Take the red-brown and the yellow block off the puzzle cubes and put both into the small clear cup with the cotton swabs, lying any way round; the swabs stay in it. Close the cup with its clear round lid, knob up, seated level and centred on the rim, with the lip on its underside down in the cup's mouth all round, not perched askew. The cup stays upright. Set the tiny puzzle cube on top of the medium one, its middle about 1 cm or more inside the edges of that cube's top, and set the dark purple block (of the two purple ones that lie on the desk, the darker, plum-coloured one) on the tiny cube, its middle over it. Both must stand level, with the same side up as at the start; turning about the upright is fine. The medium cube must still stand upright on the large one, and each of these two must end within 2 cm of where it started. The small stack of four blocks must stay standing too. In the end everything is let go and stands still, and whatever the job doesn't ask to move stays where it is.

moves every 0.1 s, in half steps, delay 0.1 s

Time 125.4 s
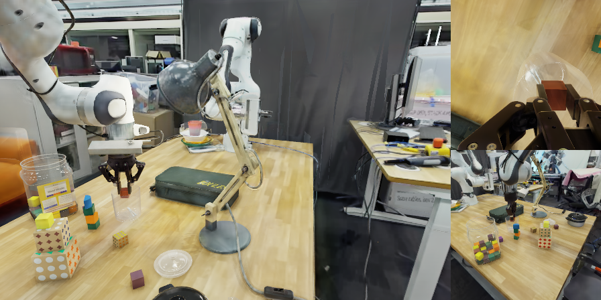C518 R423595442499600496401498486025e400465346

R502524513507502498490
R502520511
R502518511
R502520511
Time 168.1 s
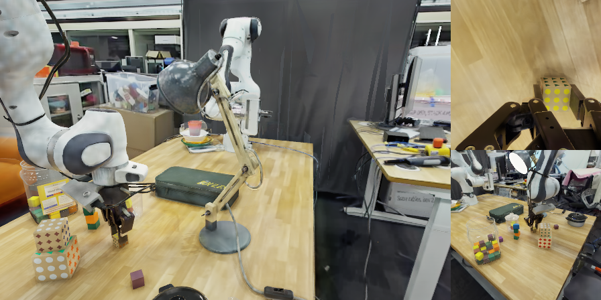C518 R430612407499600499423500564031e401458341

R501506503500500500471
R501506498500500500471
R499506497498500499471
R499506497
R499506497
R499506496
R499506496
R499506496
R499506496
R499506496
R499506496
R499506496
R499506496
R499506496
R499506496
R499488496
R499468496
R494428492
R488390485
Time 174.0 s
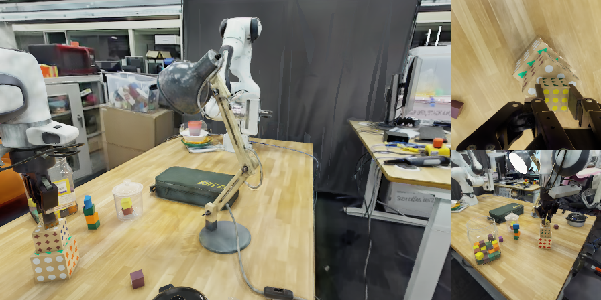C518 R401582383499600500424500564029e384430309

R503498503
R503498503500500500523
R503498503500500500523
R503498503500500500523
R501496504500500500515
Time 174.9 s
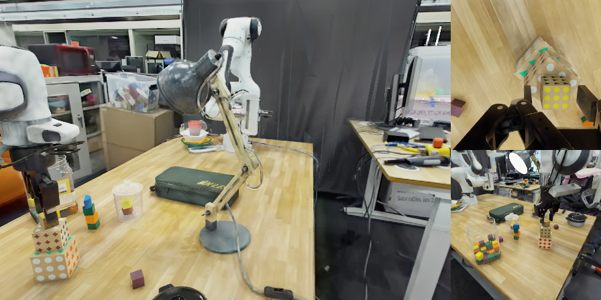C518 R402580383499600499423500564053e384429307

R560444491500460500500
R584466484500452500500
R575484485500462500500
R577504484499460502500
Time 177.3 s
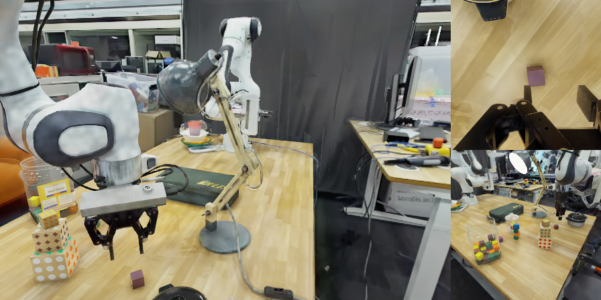C518 R450596371500600497407499464053e405439318

R515536518506484500500
R515534518506486500500
R513532517504488499500
R513532517504488499500
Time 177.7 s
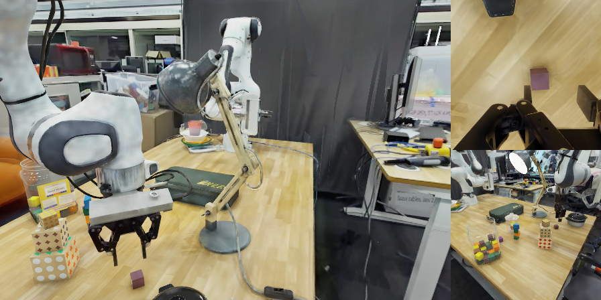C518 R451599371500600497409499459053e408442320

R513532517504488499500
R511530517504488499500
R511524517504490499500
R512520515506494500500
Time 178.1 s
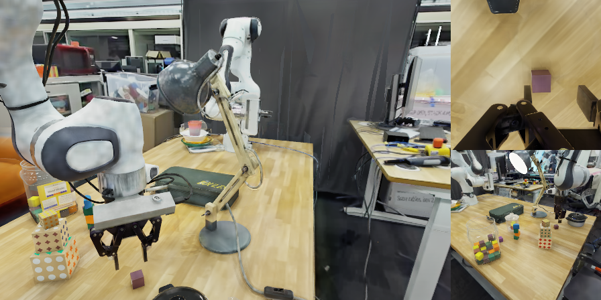C518 R451602371500600497411499455053e409443322

R512516515506494500500
R510514514506496500500
R510512514504496501500
R509512511
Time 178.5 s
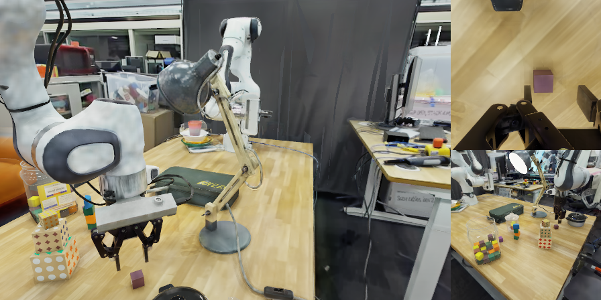C518 R451602372500600498411499454053e410444322

R506510508
R503506505
R499502504
hold
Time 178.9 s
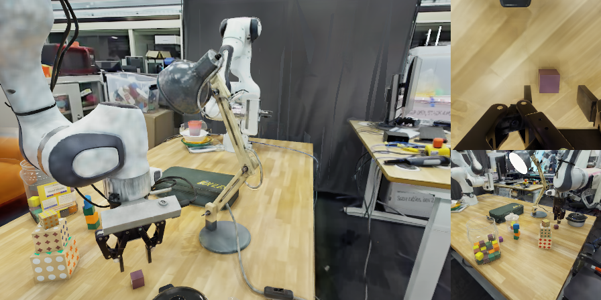C518 R453604373500600499412499453053e412445323

R497496501
hold
R499498497
R499498497
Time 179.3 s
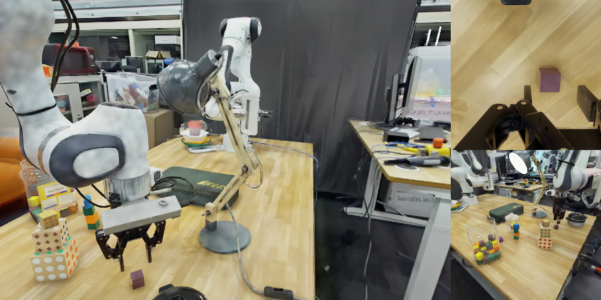C518 R453604373500600499412499453053e412446323

R499498497
R499498497
R499498497
R499498497
R499498497
R499498497
R499498497
R499498497
R499498497
R499498497
R499498497
R499510497
R499524497
R499524497
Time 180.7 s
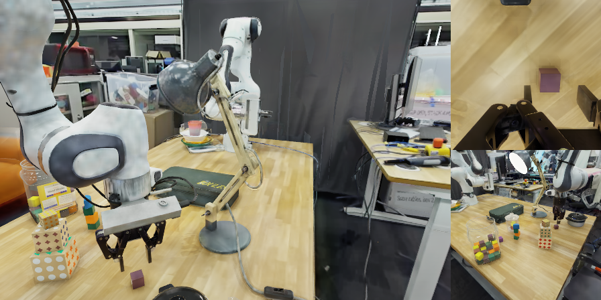C518 R452604373499600499412499453053e412446323

R501532498
R504536501
R505538504
R506534506
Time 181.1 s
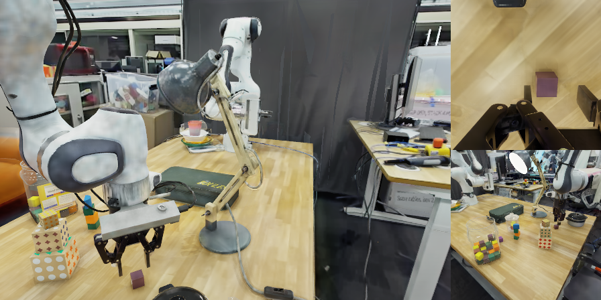C518 R452607372499600498412498453053e413447324

R508532509
R509532510
R511532512
R511532512
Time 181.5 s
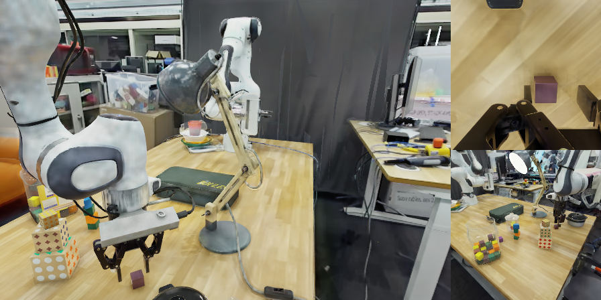C518 R451610371499600498412498453053e414449326

R511532512
R509526511
R509522511
R509518511
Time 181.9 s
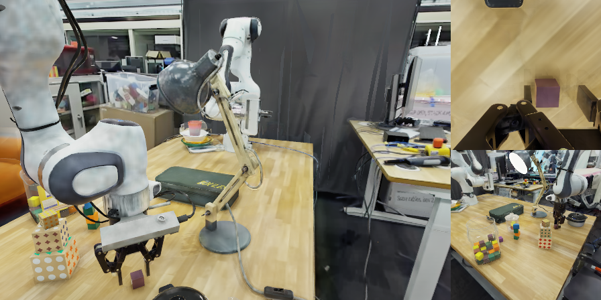C518 R451612371499600498412498453053e415450327

R509514511
R509514511503500497460
R509514511503500497460
R506514508503500499460
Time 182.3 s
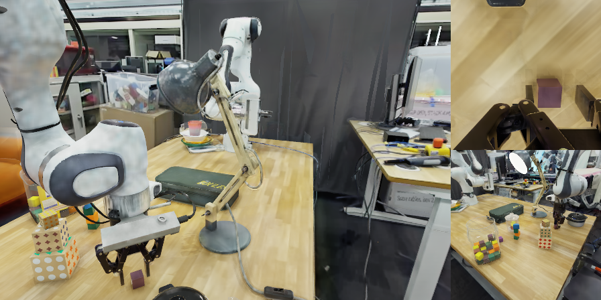C518 R452612372500600498412499453044e415451327

R504510506502500501461
R503506505500500500471
R501504503500500500475
R499504502500500500475
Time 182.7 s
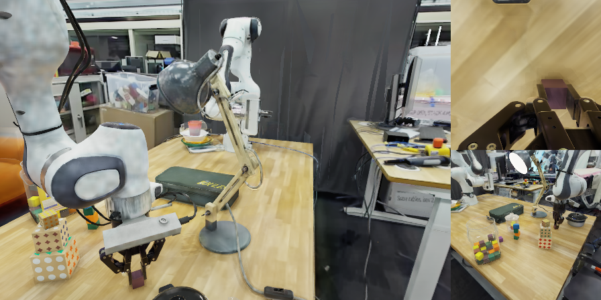C518 R453613373500600499412500453025e416452328

R498504499500500500475
R498504499
R498504499
R498504499
R498504499
R498504499
R498504499
R498504499
R498504499
R498504499
R498504499
R498504499
R498504499
R497486501
R496468501
R475430504
R455396508
R426366507
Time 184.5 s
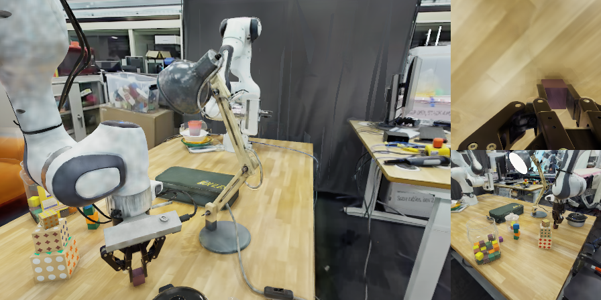C518 R453611374501600500412501452025e414450327

R400348502
R412376491
R403380486
R398384482496504501490
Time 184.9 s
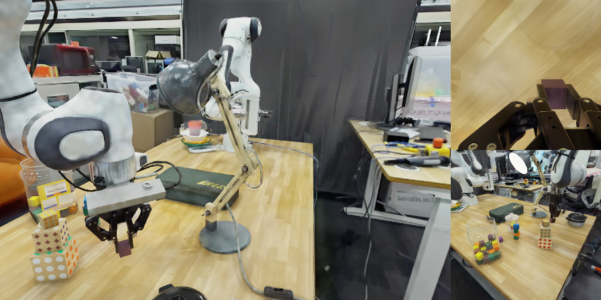C518 R443596380500600501413501451025e404440320

R387380485496504501490
R377374490496504501490
R372376490496504499490
R373382489496504499490
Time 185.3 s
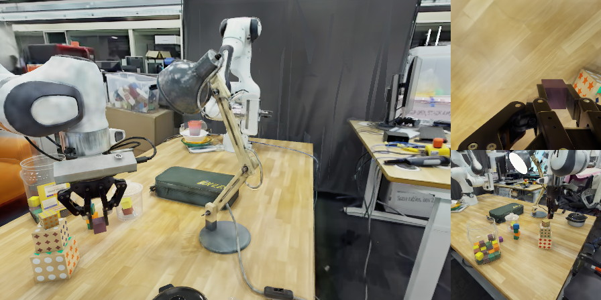C518 R428583383499600501413500451025e394433311

R385400484494504498490
R397416480495504496490
R425440477497506497490
R436464476497506497490
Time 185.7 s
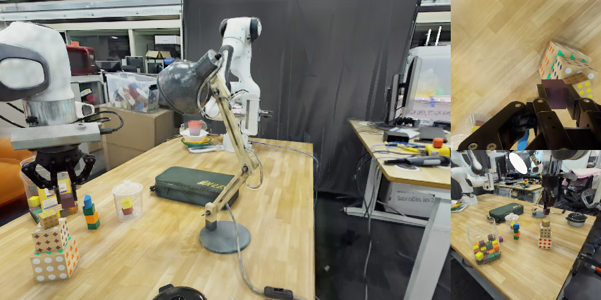C518 R412570386499600501413499451025e385428302

R443480476496506499490
R451488475494506498490
R463500477494504498490
R477508475496504499490
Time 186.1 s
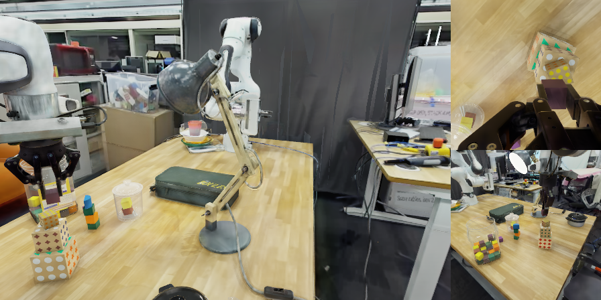C518 R404569387499600501413500451025e383427299

R485514476497504497490
R490512480497506497490
R492514485
R494514487
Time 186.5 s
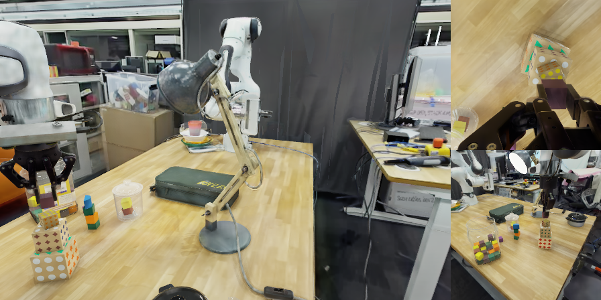C518 R403571385499600499413498452025e383427300

R495516490
R495510490
R495510490
R495510490
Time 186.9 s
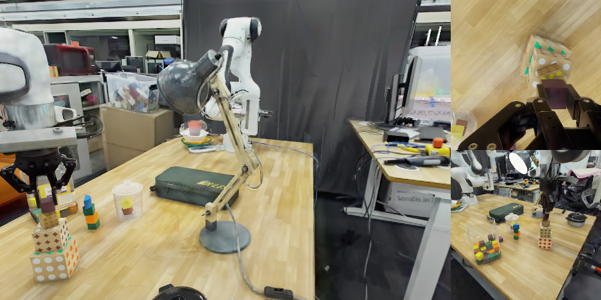C518 R402574385499600499412498452025e384428302

R495506490
R496502488
R496498488
R496498488
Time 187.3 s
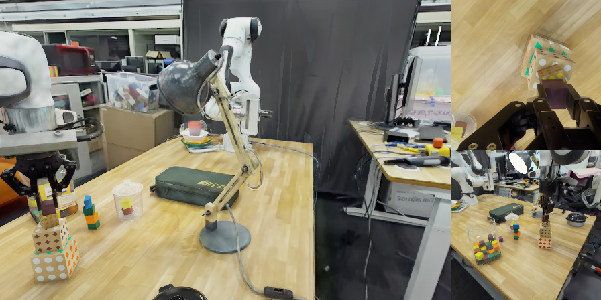C518 R402575385499600499412498452025e384428304

R496498488
R496498488
R496498488
R496498488
R496498488
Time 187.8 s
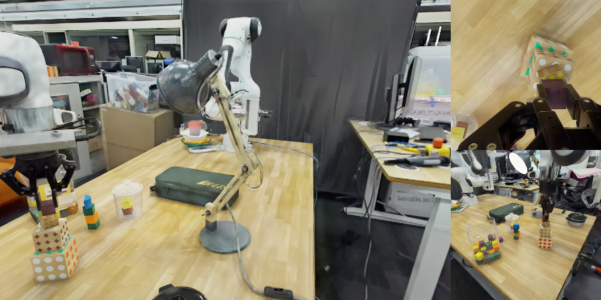C518 R402575385500600499412500453025e384428303

R498498489
R499498491
R502498494
R503498497
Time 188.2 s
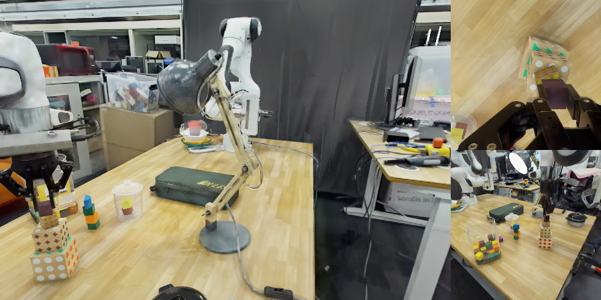C518 R402575384500600499412500453025e383428303

R503498499
hold
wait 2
R502498501500498500539
R502498501500498500539
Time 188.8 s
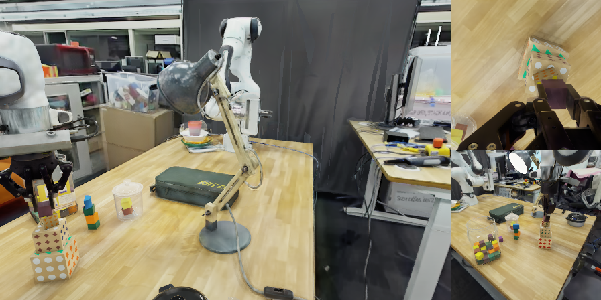C518 R402575384500600499411500454025e383428302

R502496501500498500539
R501496503500498500529
R503480505502498501520
R501466504502498501511
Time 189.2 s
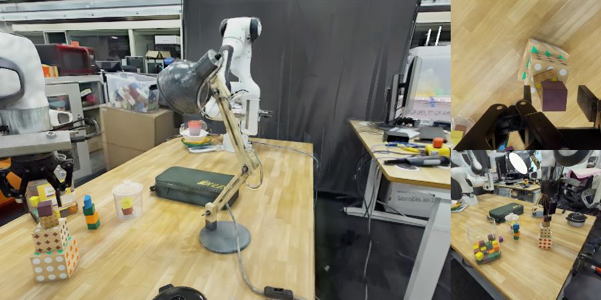C518 R402575383500600499411500454058e383428302

R501446504
R500430500
R497424501
R497424501
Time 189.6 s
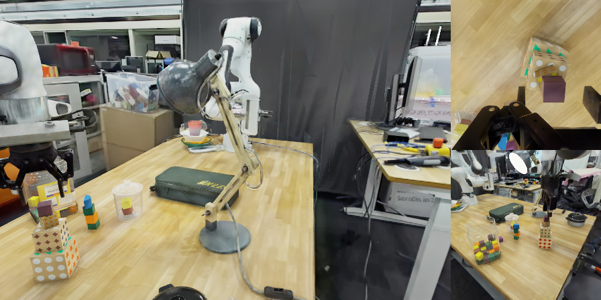C518 R402569383501600500412501453065e381427297

R495434503
R492446504
R492460504
R492470506
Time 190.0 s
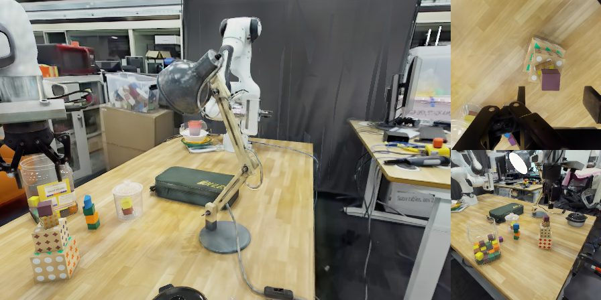C518 R403560383502600500412502453065e378425290

R492482506
R491488508498500506500
R491492508498500506500
R491494508498500506500
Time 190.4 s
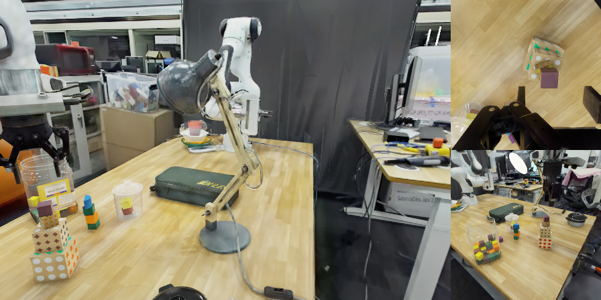C518 R403558383503600500412502453065e378425288

R492494510
R492494510
R492496510
R496498507
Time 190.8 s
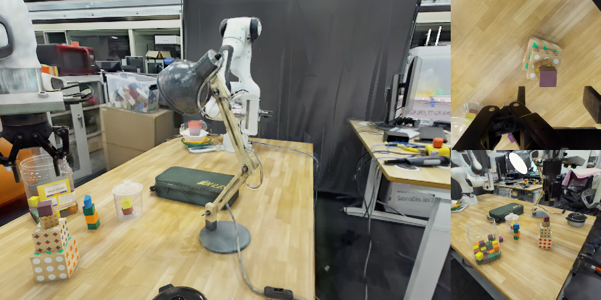C518 R402557383501600500411501454065e378425288

R496502505
R499504502
R499506502
R499506502
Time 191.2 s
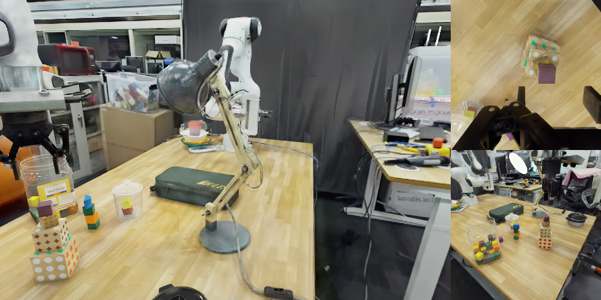C518 R402556384500600499412500453065e378425288

R499504502
hold
hold
hold
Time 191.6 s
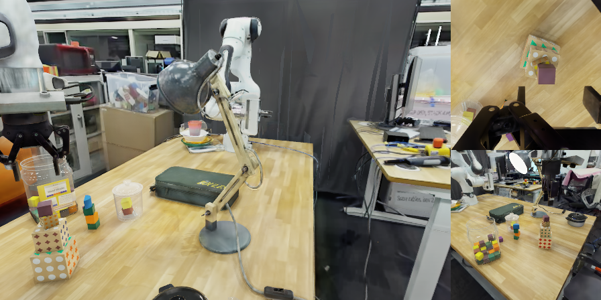C518 R402557384500600499412499453065e378425288

hold
hold
hold
hold
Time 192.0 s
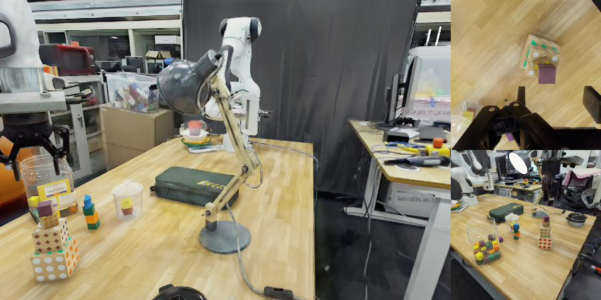C518 R402557384500600499412499453065e378425288

hold
hold
hold
hold
